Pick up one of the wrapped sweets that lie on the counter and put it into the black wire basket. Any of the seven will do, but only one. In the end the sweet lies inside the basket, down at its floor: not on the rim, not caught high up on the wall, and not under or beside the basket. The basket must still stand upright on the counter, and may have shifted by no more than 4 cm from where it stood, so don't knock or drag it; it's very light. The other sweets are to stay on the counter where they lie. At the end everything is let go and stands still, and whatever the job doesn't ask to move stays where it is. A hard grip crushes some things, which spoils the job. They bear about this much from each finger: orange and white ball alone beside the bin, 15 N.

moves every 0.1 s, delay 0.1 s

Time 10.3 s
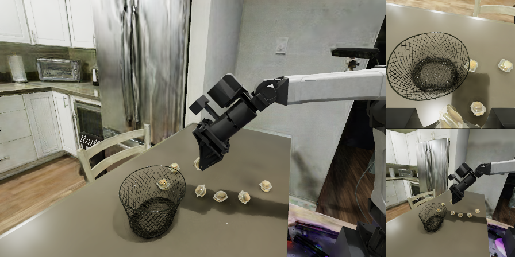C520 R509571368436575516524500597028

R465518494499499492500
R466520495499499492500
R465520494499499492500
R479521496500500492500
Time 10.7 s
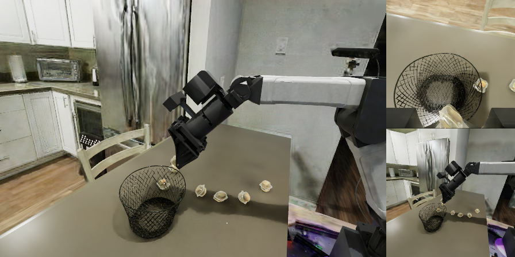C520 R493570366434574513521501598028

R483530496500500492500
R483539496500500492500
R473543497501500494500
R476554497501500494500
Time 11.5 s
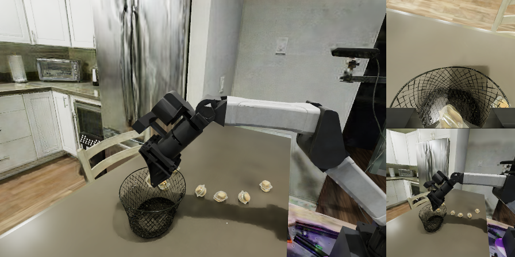C520 R479587362437577511518501598029

R489545502501499497500
R489544502
R492544502501499497500
R495546501501499495500
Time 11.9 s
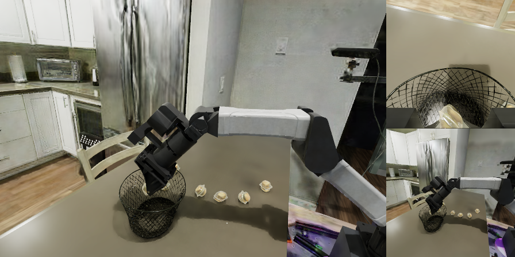C520 R477591363437577511518501598029

R496545501501498495500
R497542501501498496500
R497539500501498496500
R498537500501498496500
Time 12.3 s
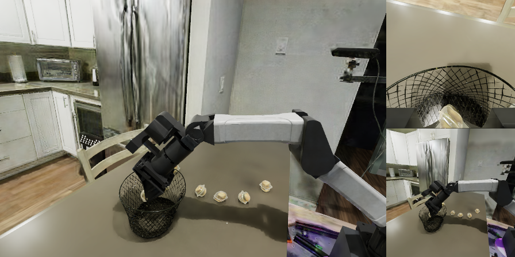C520 R476597363438577511518501598029

R497533500501498497500
R498534500501498497500
R499536500501498496500
R500536500501498495500
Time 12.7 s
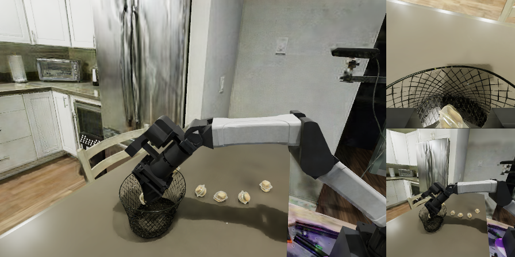C520 R475599363437577511518501598029

R500533500501498496500
R501531500501498496500
R501529500501498496500
R501527500501498496500
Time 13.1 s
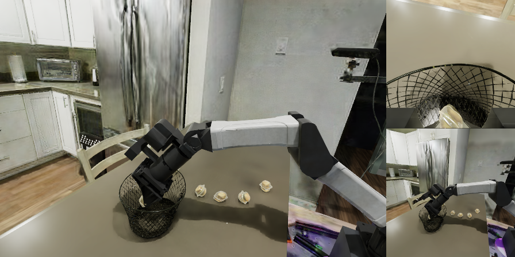C520 R474602363437577511518501598029

R501525500501498496500
R501525500501498496500
R502524500500498496500
R502518499500498497500
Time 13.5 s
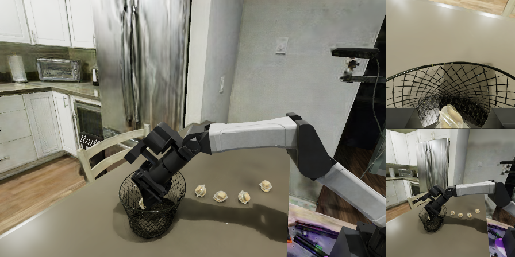C520 R474605363438578511517500599029

R501507499
hold
R498496500
R499497500
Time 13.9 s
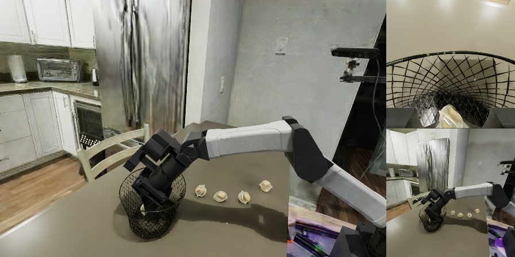C520 R475609363440579510516499599029

R499497500
R500497500
R500497500
R500497500
R500498500
R500498500
R500498500
R500498500
R500498500
R500498500
R500498500
R500498500
R500498500
R500498500500501500521
R500498500500501500521
R500492500500500500513
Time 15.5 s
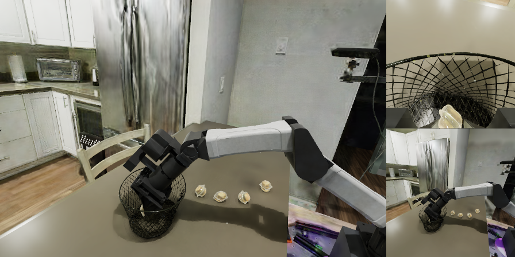C520 R475609363440579510516499599044

R500487500
R501474500500500501500
R502463500500500502500
R506451499500500502500
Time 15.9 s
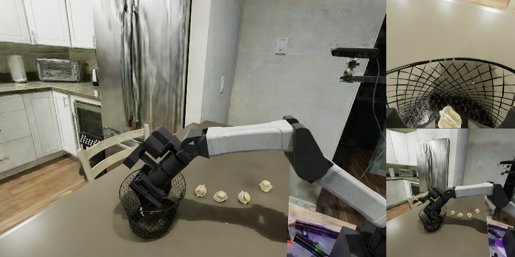C520 R474605363438578511516499599049

R510439499500500503500
R513427498501500504500
R516418498501500506500
R520415497501500507524
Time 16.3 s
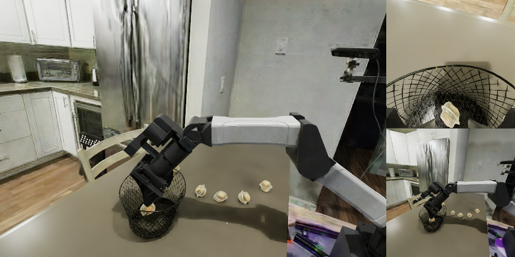C520 R476596363438578511516499599049

R524418497501501506524
R520441497501500504514
R515466498
R511486499
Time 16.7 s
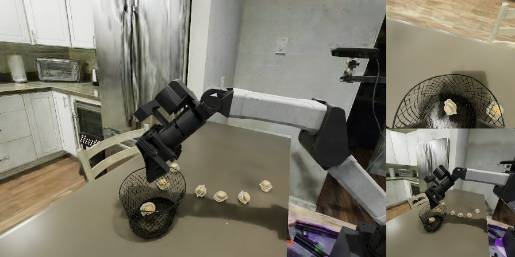C520 R479573363431572512516499599074

R510496499499500497500
R509496499500500497500
R508495499
R506494499
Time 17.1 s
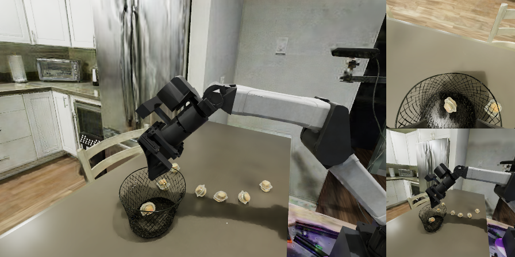C520 R481574362433574511516499599074

R503492500
R500491500
R499490500
R498492501
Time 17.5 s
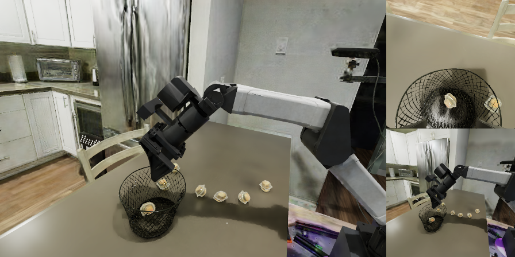C520 R482574362434574511516499599074

R499495500
R500497500
R500498500
R500498500
hold
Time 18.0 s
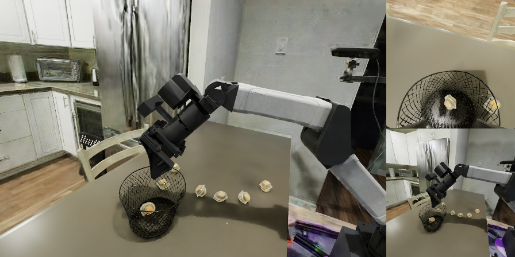C520 R481572362433574511516499599074

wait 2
R499502500
R500502500
R500502500
R500502500
R500502500
R500502500
R500502500
R500502500
R500502500
R500502500
R500502500
hold
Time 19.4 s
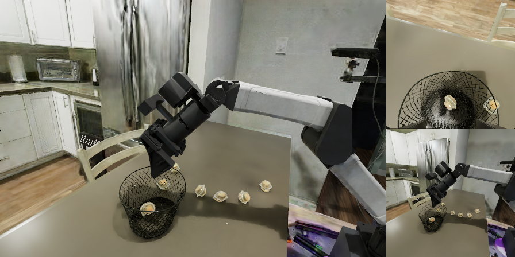C520 R482572362433574511516499599074

hold
R498498500
R498498500
R498498500
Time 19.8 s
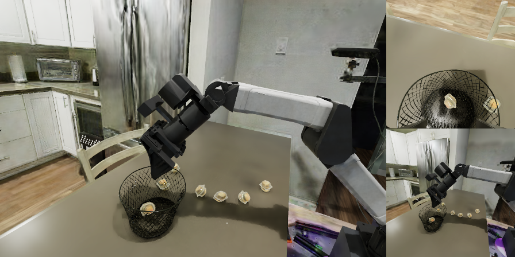C520 R482573362434574511516499599074

R498498500
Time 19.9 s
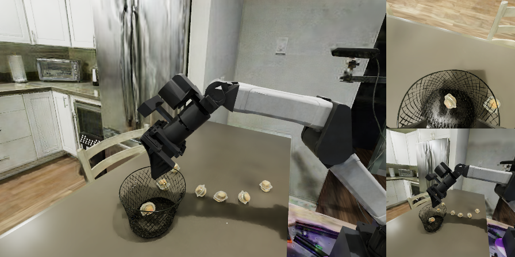C520 R482573362434574511516499599074

done
